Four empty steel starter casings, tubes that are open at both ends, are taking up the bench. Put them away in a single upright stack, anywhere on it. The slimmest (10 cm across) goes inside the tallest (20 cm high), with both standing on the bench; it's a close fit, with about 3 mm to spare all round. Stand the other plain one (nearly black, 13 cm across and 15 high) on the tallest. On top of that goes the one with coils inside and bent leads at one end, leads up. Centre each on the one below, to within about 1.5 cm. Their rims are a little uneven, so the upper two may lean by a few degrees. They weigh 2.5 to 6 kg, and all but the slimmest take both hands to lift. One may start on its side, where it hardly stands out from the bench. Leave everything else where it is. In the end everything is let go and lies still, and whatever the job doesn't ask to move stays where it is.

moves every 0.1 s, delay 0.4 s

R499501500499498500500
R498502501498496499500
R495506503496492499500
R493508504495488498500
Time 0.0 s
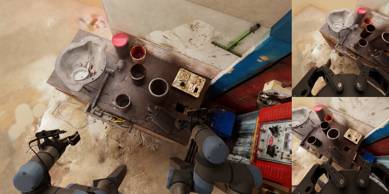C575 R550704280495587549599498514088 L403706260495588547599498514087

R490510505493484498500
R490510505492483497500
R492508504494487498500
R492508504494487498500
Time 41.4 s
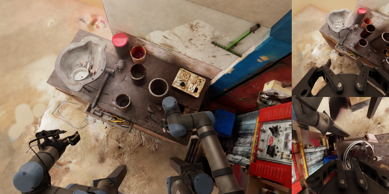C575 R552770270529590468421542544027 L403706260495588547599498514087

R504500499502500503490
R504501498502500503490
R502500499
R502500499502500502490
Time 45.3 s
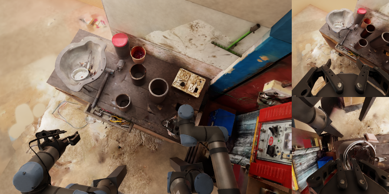C575 R558771265514596476415524547024 L403706260495588547599498514087

R496483506502500499479
R494481508
R495482509
R496475510503500500478
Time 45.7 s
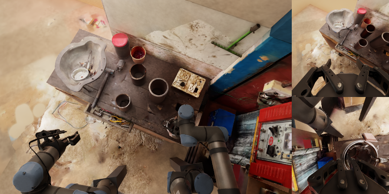C575 R559773264514596475415525547021 L403706260495588547599498514087

R497476510503500500479
R498477509502500499479
R495472512503500500477
R497477511503500499479
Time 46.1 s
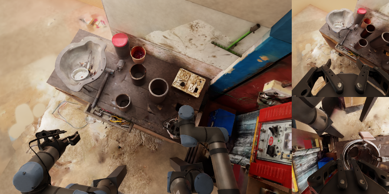C575 R559773264513596474415525547021 L403706260495588547599498514087

R496485508502500501479
R500489506502500499480
R497484509503500500480
R498487506502500500481
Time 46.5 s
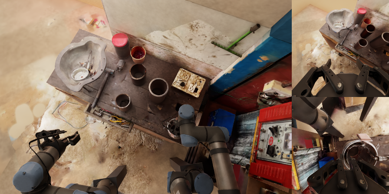C575 R558770265514596474415525547020 L403706260495588547599498514087

R500484510503500499481
R500484510504500499481
R501501500500500499489
hold
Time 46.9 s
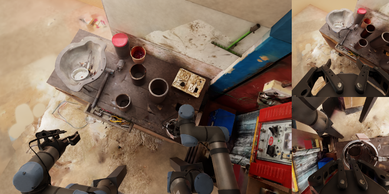C575 R559771264514595473415525546019 L403706260495588547599498514087

hold
hold
hold
hold
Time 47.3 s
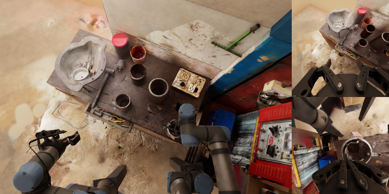C575 R559767266514596476415524547000 L403706260495588547599498514087

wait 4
R499496501 L501501501
R499493501 L501501501
R498488503 L502502502
R498486503 L502503502
R497484504 L503504503
R498488503 L502504503
R498488503 L502504503
R498487503 L503504503
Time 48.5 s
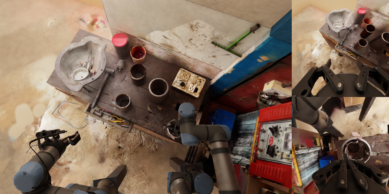C575 R558763267515596476415525547000 L403706261495588547599498514087

R497484504 L503504503
R497484504 L503504503
R497486504 L502503502
R493490505500502502500 L505505504499498499495
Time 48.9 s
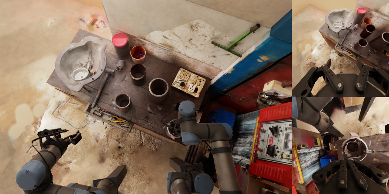C575 R557759268515596476415525547000 L404708262495588547599498514087

R489494507500505503500 L506507506498496498495
R486496509500507503500 L508509507497494498495
R486497510500507503500 L507509506497494498500
R487497509500506503500 L507507506498494498500
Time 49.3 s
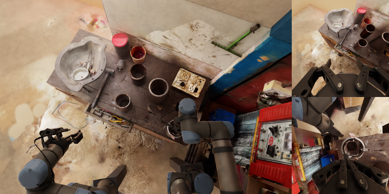C575 R556753270514596476415524547000 L405709262495588547599497515087

R487498509500506503514 L506507506498494498494
R487499508500507503500 L507507506497494498494
R486500509500507503500 L508508506497494498494
R486500509500507503491 L508508507497494498500
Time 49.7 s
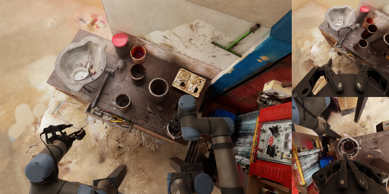C575 R551752273508597475419521554000 L408712265494590544597495522082

R486500510500507503490 L508508507497494498500
R489500508500506503491 L506507505497495498500
R489500508500506503500 L506506505498495498494
R488500508500506503500 L506506505498495498494
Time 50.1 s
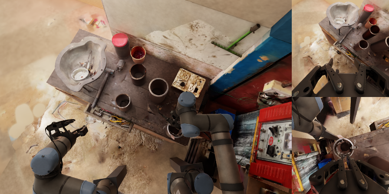C575 R547752276503597475423518561013 L410714267494591541595493530076

R486500510500507503500 L508507507498494497494
R485500510500507504496 L507507507497493497500
R485500510500507504514 L508508506497493497500
R488500508500506503500 L507506505497495498500
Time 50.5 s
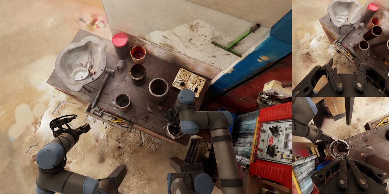C575 R542752279497597474427516567004 L413717269493593537593492536071

R489500508500506502507 L507506505498495498494
R488500508500506502494 L507506506498495498494
R486500510500507503491 L508508506497494498494
R486500510500507504500 L508508506497494498500
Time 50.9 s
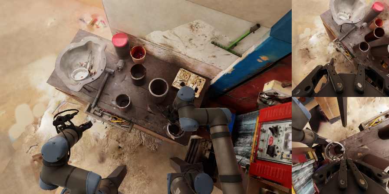C575 R537752283491596475433513573014 L415720271493594533589491544070

R486500510500507504500 L508508506497494497500
R489500508500506503500 L507506505498495498500
R489500508500506502500 L507506506498495498494
R487500508500506503500 L507506506498494498494
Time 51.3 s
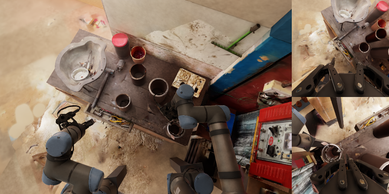C575 R533752286486596475438511578008 L417722273493595530586490551064

R485500510500507503500 L507508507497493497494
R486500510500507504500 L508507506497494497500
R486500510500507503500 L508508506497494498500
R489500508500506503500 L506506505498495498500
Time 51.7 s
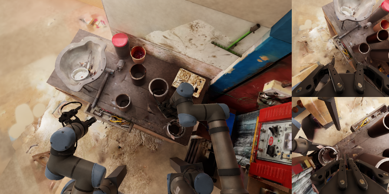C575 R528752288481595477444509583008 L420725275494596527582489557059

R489500508500506502505 L507506505498495498494
R488500508500506503505 L507506506498495498494
R486500510500507503500 L508507507497494498494
R485500510500507504500 L508508507497493497500
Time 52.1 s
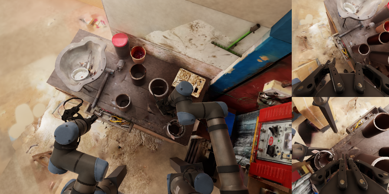C575 R524752292475594478451507587008 L422727277495597523577489563058

R485500510500507503500 L508508506497493497500
R488500508500506503500 L506506505498495498500
R489500508500506503500 L506506505498495498494
R488500509500506503500 L507506505498495498494
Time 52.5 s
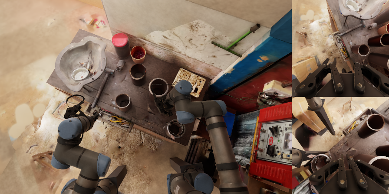C575 R519752295470593480458506591013 L425730279496598519572489569052

R486501510500507503500 L508508506497493497494
R486501509500507503500 L508507507497494497500
R486499510500508504500 L508508507497494497500
R489500507500506503500 L506506505498495498500
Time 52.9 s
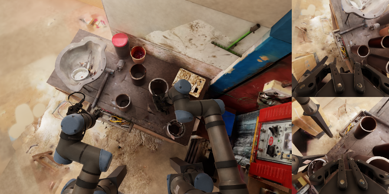C575 R515752298465592483466504594013 L427732281498599516566489574047

R488501507500506503500 L506506505498494498494
R488501507500506502500 L507506506498494498494
R486501509499507503500 L508507507497494498494
R486501509499507503500 L508507507497494498500
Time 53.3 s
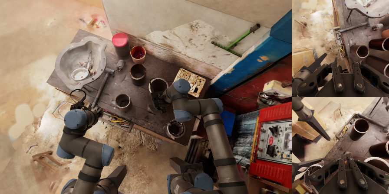C575 R510751302460591487474503597013 L430735283500599513560490579046

R486500510500507504500 L508508507497494497500
R488500508500506503500 L506507505498495498500
R489501507500506503506 L506506505498495498494
R488501508500506503506 L507506506498494498494
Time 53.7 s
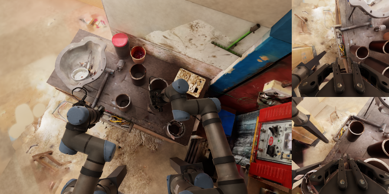C575 R505752305456589489482503598013 L432737285501600510554491584040

R486500509500507503506 L508507507497493497494
R485501509499507503500 L508508507497493497500
R486501509499507503500 L507507507497494497500
R489501508500506503500 L506507505498495498500
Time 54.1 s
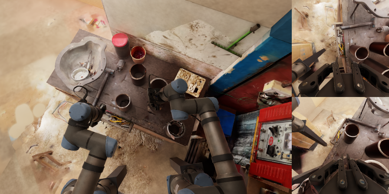C575 R501751308452588494490502599019 L435740287503600507548492588035

R489500507500506503500 L506506505498495498494
R488501507500506503500 L507507506498494498494
R486501509500507503500 L508508507497494498494
R486502509500507503500 L508508507497493498500
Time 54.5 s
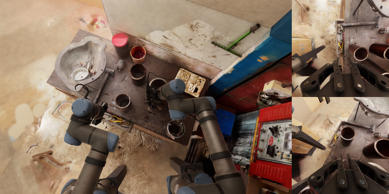C575 R496751311449586497498502600019 L437743289506600504541494591034

R485501509500507504500 L507508506497493497500
R489501507499505503500 L506506505498495498500
R489502506499505503500 L505506506498496498495
R488504507500505502500 L507507507498496498495
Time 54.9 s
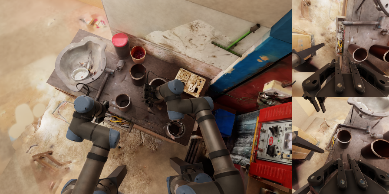C575 R492751314446584502506502600019 L440745291508600501534496594028

R485504508500506503500 L508510507498495498495
R486505508500505502500 L508510507498495498500
R487505508499505502500 L507509507498495498500
R488504507500505502500 L507508506498495498500
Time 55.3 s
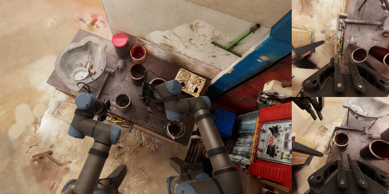C575 R487752317443582506513503599019 L442748293511599499528498596024

R488505507500503502500 L506509507499497499500
R488507506 L507510508
R487510506 L508512509
R487509507 L509511509
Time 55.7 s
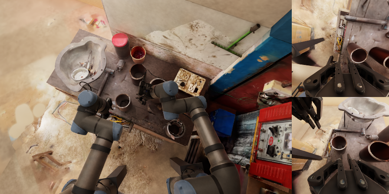C575 R483753320441580509520503598019 L445751295513599497522500598023

R487508507 L508512508
R488508507 L508512508
R488508506 L508511507
R490508506 L507510506
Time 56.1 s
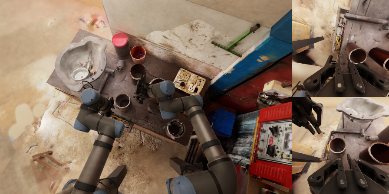C575 R478756322440580510520503598019 L447755298514599497521500598023

R490507505 L506509506
R491506505 L505509506
R492506504 L505508505
R493506504 L505507505
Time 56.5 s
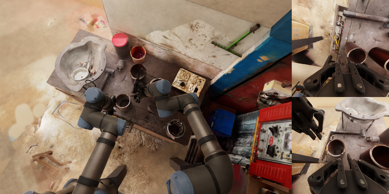C575 R474759325440580510520503598019 L450759301514599497521500598023

R494506503 L505506504
R494505503 L505506504
R494504503 L504505504
R495503503 L503505504
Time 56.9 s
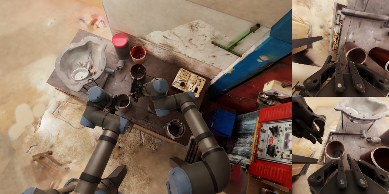C575 R471761326440580510520503598019 L451761302514599497521500598023

R495503503 L503505503
R496503502 L503504503
R496503502 L503504503
R497503502 L503504502
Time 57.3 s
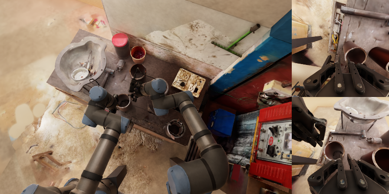C575 R469763327440580510520503598019 L452763304514599497521500598023

R497503502 L503503502
R497502502 L503502502
R498502501 L502503502
R498501501 L502502502
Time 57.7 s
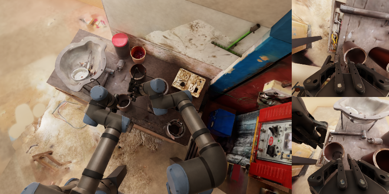C575 R468764328440580510520503598019 L453765304514599497521500598023

R498502501 L502502502
R498502501 L502502501
R498502502 L502502502
R498502501 L502502501
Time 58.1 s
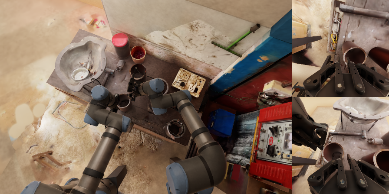C575 R467765328440580510520503598019 L453766305514599497521500598023

R498502501 L502503501
R498502501 L502502502
R498502502 L502503501
R498501502 L502503501
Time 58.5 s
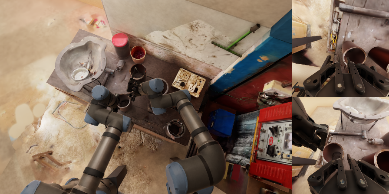C575 R466765329440580510520503598019 L454766305514599497521500598023

R498501501 L502502501
L501502501
hold
hold
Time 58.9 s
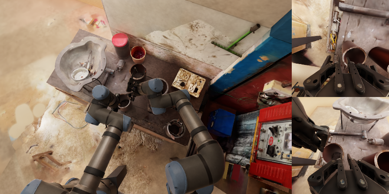C575 R465766329440580510520503598019 L454767306514599497521500598023

hold
hold
R498504500 L502505499
R495507500 L503509499
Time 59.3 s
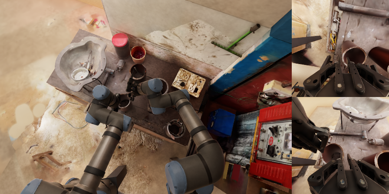C575 R465766329440580510520503598019 L454767306514599497521500598023

R495507500 L502508498
R495507500 L501508499
R496506501 L501508499
R494507501 L502510499
R495506501 L502509498
R495506500 L501509498
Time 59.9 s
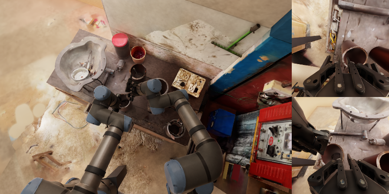C575 R464768329440580510520503598019 L455769306514599497521500598023

R496506500 L501508499
R497504500 L501506499
R497504500 L501506499
R497503501 L501506499
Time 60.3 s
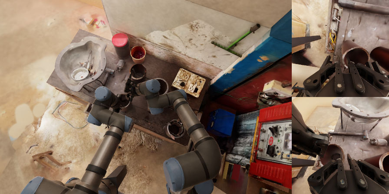C575 R462771330440580510520503598019 L456773306514599497521500598023

R497504501 L500506499
R497503501 L500505499
R498503500 L500505499
R498503500 L501504499
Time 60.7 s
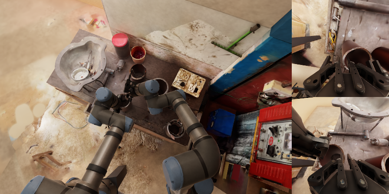C575 R461772330440580510520503598019 L456775306514599497521500598023

R498502500 L501504499
R498503500 L500504499
R498502500 L500504500
R498502501 L500504499
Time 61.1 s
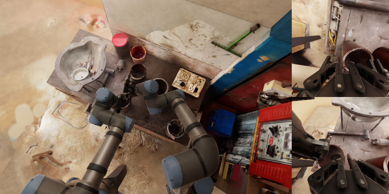C575 R460773330440580510520503598019 L456776305514599497521500598023

R498502501 L500504499
R498502501 L500504499
R498502500 L500503499
R498502500 L500503499
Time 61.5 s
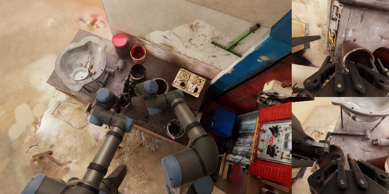C575 R459774330440580510520503598019 L457777305514599497521500598023

R498502500 L500503499
R498502500 L501504500
R498501500 L501504499
R499501501 L500502499
